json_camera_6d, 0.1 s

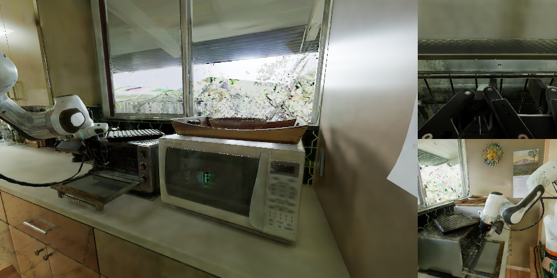R -512 130 820, 13 86 49, -92 -8 39, 43. Camera 422, 0 -98 -18
{"arm": {"position": [-0.512, 0.130, 0.820], "rotation": [-0.375, 0.504, -0.778, -0.918, -0.083, 0.389], "gripper": 0.043}}

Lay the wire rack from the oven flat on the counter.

{"arm": {"position": [-0.524, 0.137, 0.792], "rotation": [-0.364, 0.341, -0.867, -0.930, -0.074, 0.361], "gripper": 0.042}}
